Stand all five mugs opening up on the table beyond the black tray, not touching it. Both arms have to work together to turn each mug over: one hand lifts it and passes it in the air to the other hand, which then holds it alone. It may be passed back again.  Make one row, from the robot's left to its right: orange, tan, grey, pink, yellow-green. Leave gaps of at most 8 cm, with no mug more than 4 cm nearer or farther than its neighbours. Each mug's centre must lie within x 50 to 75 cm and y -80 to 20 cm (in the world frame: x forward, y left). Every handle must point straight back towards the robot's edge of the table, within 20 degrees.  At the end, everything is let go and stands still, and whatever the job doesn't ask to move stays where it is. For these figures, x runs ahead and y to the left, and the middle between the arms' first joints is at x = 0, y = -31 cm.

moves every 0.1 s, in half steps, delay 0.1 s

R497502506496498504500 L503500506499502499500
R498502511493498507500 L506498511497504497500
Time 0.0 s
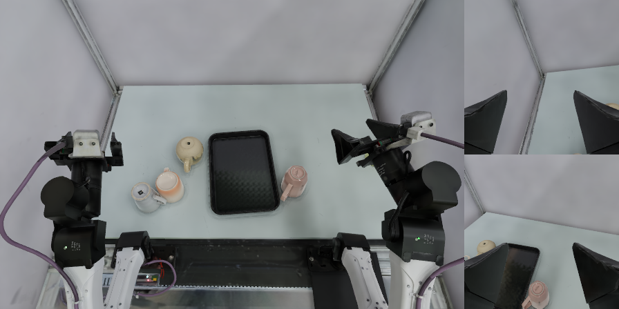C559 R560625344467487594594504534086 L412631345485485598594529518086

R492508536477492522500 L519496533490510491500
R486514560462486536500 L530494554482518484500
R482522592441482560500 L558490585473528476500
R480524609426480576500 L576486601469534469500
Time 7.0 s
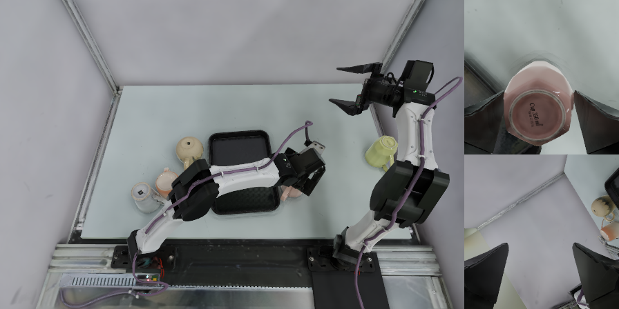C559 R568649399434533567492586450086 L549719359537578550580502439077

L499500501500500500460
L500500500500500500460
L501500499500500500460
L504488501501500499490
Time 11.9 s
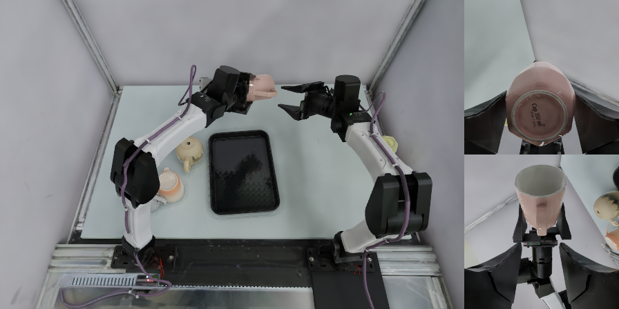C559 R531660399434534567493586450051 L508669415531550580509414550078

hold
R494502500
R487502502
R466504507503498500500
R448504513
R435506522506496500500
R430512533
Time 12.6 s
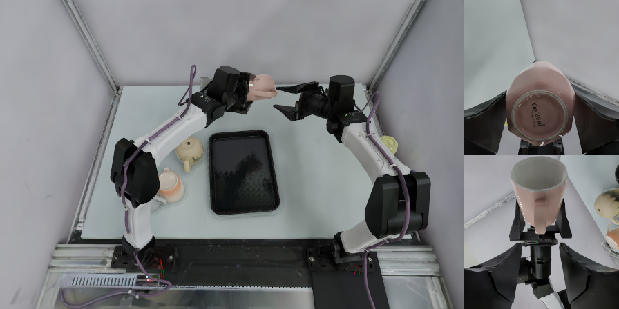C559 R525660398433533566494587450051 L508668415531550581509414550078

R443516543
R456508546
R474488541507506501500
R483478536510506501500
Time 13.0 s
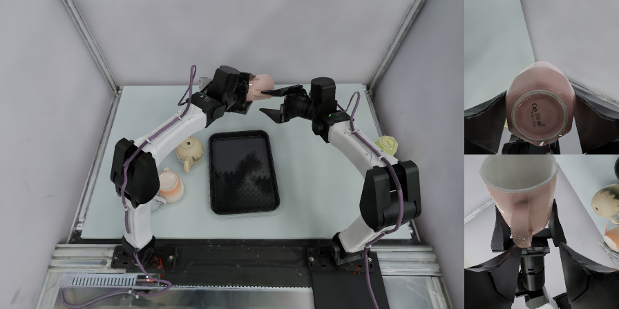C559 R516665400431535563496585448051 L508669415531551581509414550078

R492478530509504502500
R494484527509502502500
R494486524507502501500
R496488523507502501500
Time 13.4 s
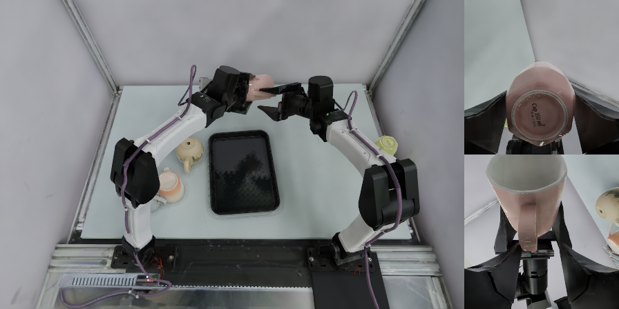C559 R515664401432534565495586449051 L508669415531551581509414550078

R496488523
R495488520
R497490519
R498492511
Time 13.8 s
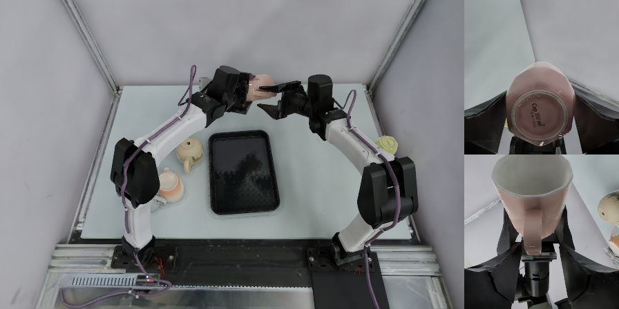C559 R515663403432533566494587451051 L508669415531551581509414550078

R497492506501500501460
R499496501500500500460
R499498499500500500460
R499502499500500500486
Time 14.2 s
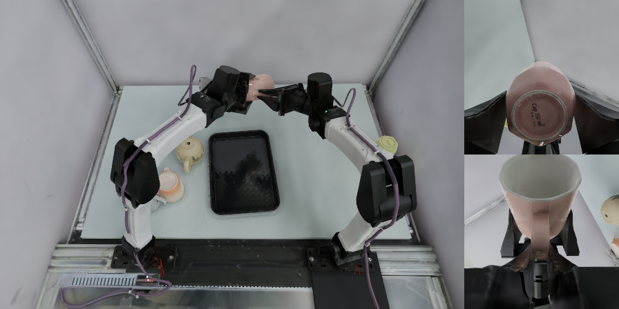C559 R515662404432532566494588452014 L508669415531550581509414550078

R499502499500500500486
R500502500499500499486
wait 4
L499502499499502501514
L499500499499502501509
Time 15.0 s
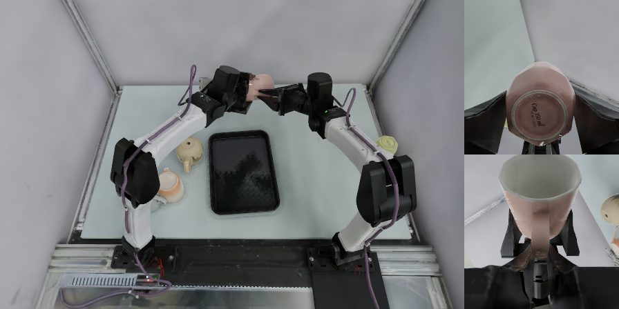C559 R515662404432532566494588452014 L508669415531550581509414550078

L499502499499502501509
L497504500
R500494497 L496504502
R500494497 L496504502
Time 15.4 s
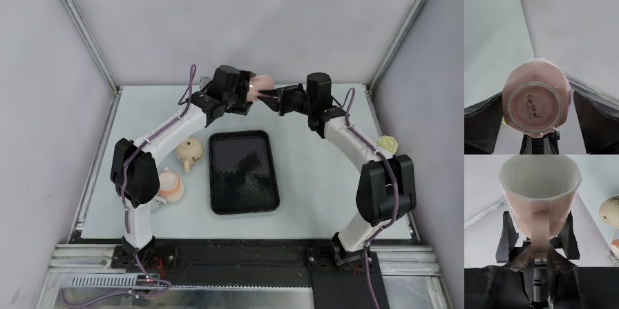C559 R515663404433533567494587451014 L509668415532551580510414550086

R500494497 L496504502
R500494497 L493502499
R500494497 L490502499
R500494497 L477496493
R500494497 L464492486
R500494497 L442486475
R500494497 L424478461
R501498501507498498490 L400486453498498511500
R505502507510500495490 L388500451495500520500
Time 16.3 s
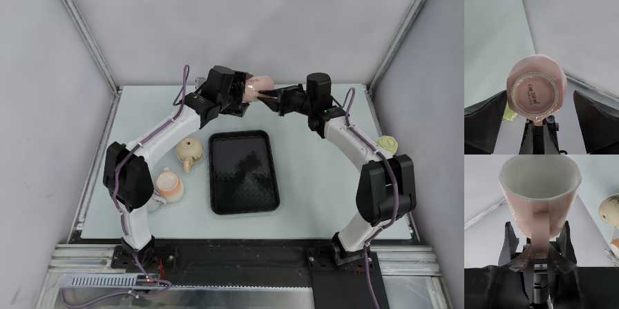C559 R515664404433534566494586450014 L504665411534550580510414550086

R518520522525502482490 L374540440489506539460
R530540538537504468490 L362586429480510558460
R554570562554508446490 L347636416467516575461
R572592581569512430490 L338664408456520587488
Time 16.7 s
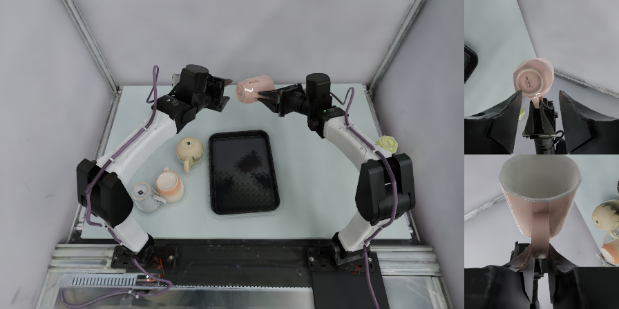C559 R515668406435534568505591459014 L485661403527552581524415547044

R598606591578516414490 L329674400449524589492
R613606596583518402490 L324674390444528589500
R625594591582518394490 L325674383438536587500
R631580588583516389490 L329672379434544583500
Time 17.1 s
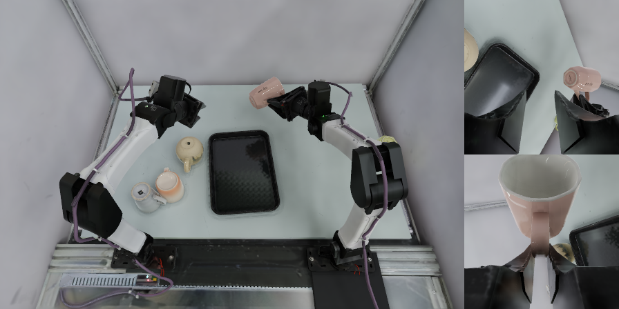C559 R529689417453538580543589484014 L461677394510571570556438555036

R640568578578516384490 L342674385431558580500
R648562572573518380490 L353678392428568577500
R655552559563520379490 L382666407431572567500
R660544550557522379490 L404662424435572557500
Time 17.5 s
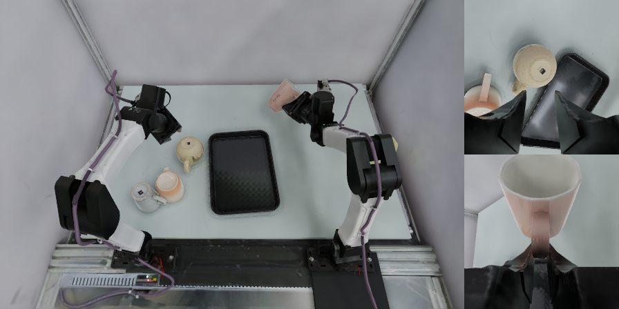C559 R547706425473535590583556503014 L439694386496585552584474548036

R646526538548522393490 L434634435444558541500
R632510527543520404490 L455604443455544529500
R599490519536518430490 L472570450467526519500
R571476513531514450490 L479554454474514511500
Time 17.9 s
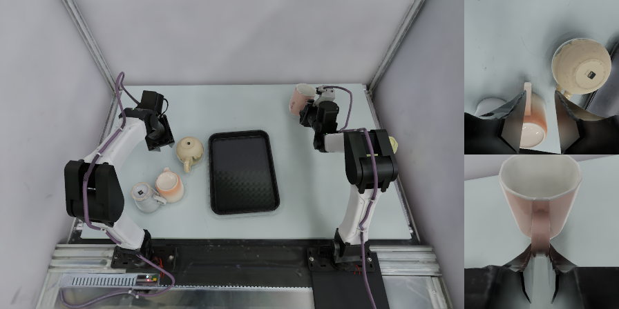C559 R564716428491531595599513505014 L433705383493591541596495529036

R546466512527512470490 L482552454475506507500
R533466508522510482490 L482552454475502507500
R527470506519510490490 L484552456475500504500
R524476503517510493490 L484552456475500504500
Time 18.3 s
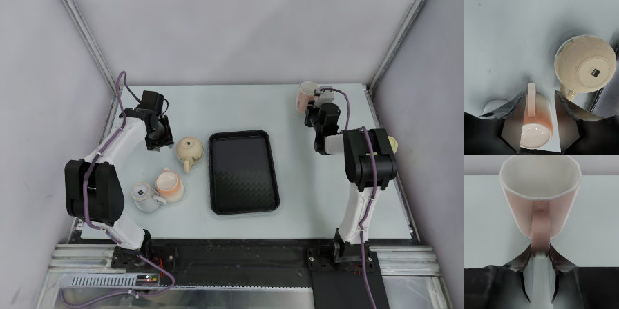C559 R567715429495527596600501505014 L433706383493591540597496526036

R523478502515510495490 L486546458478500504500
R523478502514510496490 L490530467482500502500
R520480502513508498490 L496512478490500502500
R514478505513506501490 L498502490
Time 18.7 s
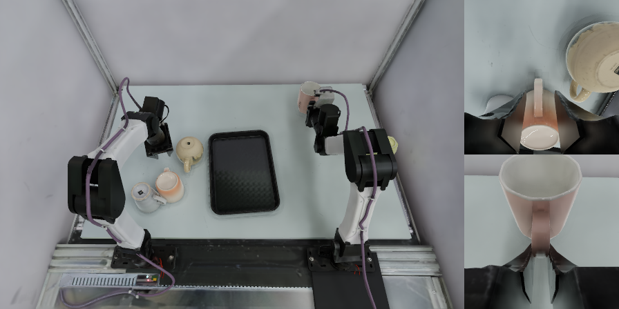C559 R569715429498526597600499503014 L431712378491595531597500526036

R510478507511504499490 L498500496
R505480507510502501490
R499488504
R496496502
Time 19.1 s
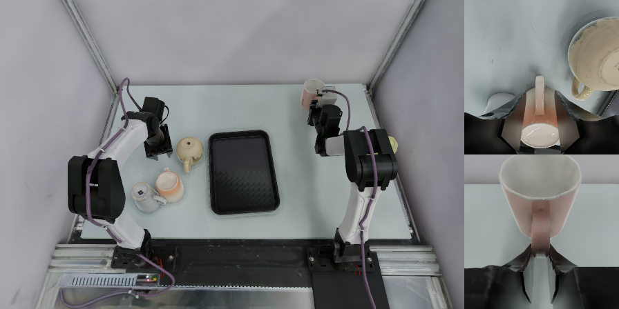C559 R570711430500520598600499500014 L431712378491595531597501526036

R496502499
R497506497
R497506497
R497506497
R496506499
R496506499
R497506497
R497506497
R497504500
R497504500
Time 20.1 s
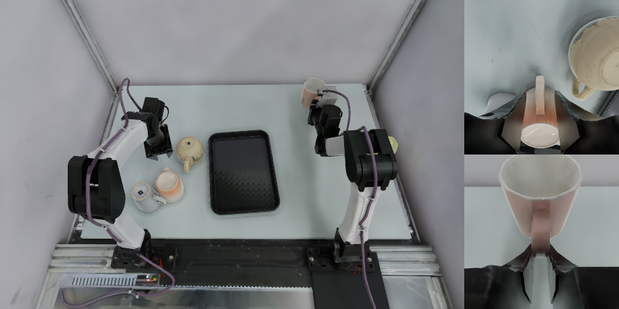C559 R570711430500520598600499500014 L431712378491595530597501526036

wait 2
R497506500 L500502500
R497508500 L501508499
R499522499 L501526496
R499534499 L501540496503498500500
R499544499 L503552497
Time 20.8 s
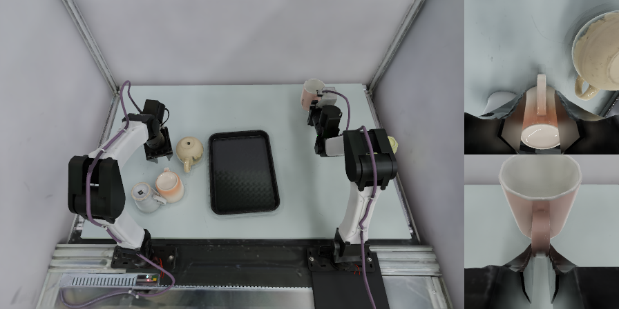C559 R570714430500521598600498500014 L430716375491596527597502526036

R499548499 L504556501508496500500
R499536501 L506550508511496499500
R499522504508500500490 L508546515511496499500
R500506506511500499490 L507536519511498499500
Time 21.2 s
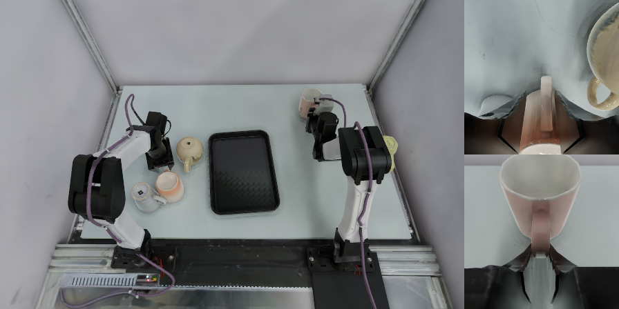C559 R571723429500523597600498500014 L430725371490596526596502527036

R500510503508500500490 L507534519511498499500
R500510500 L507526517508498500500
R499510499 L506520514506498500500
R500510497 L507510517506498500500
